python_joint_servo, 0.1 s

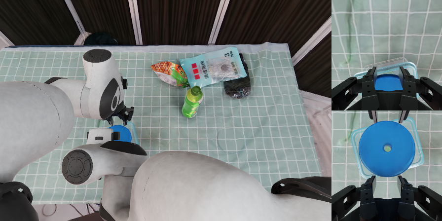R joints 26 14 28 -138 -41 154 40, 300 170 88, 23 1 -97, 9 -100 1, 40. L joints -33 11 24 -139 -9 137 -51, 428 179 82, -22 0 -98, 8 -100 -1, 40. Camera 192 -10 842, 37 1 -93, 8 -100 2
right.servo_j([0.460, 0.252, 0.486, -2.413, -0.723, 2.691, 0.696])
right.gripper.move(0.040)
left.servo_j([-0.574, 0.188, 0.411, -2.432, -0.164, 2.382, -0.896])
left.gripper.move(0.040)

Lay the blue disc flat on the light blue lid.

right.servo_j([0.470, 0.228, 0.499, -2.442, -0.700, 2.692, 0.706])
left.servo_j([-0.564, 0.218, 0.412, -2.376, -0.172, 2.360, -0.883])
